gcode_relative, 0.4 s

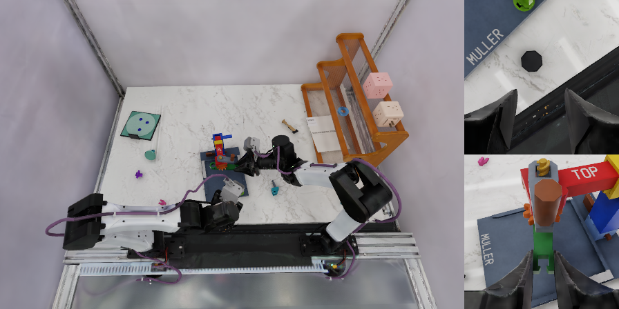R 268 14 110, 14 96 -24, 99 -14 0, 20. L 103 48 74, 54 -41 -73, -56 -82 5, 48. Camera -167 28 953, 50 0 -87, -1 -100 -1

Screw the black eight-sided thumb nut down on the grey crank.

T1 G91 G1 X0.0 Y0.0 Z0.0 A0.0 B0.0 C0.0 S0.0
T2 G91 G1 X-0.3 Y-0.2 Z-0.3 A0.0 B-0.2 C0.1 S47.8
